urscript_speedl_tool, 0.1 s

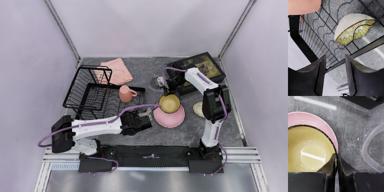R 112 856 498, -65 75 -14, -26 -4 97, 4. L -125 836 334, -10 74 66, 36 65 -67, 35. Camera 969, -2 87 50, 100 2 0

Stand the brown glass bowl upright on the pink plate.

speedl(in_tool([-0.015, -0.001, 0.012, 0.00, 0.00, 0.00]), a=5) # right
rq_move(255) # right
speedl(in_tool([-0.007, 0.027, 0.005, 0.06, -0.08, 0.00]), a=5) # left
rq_move(149) # left
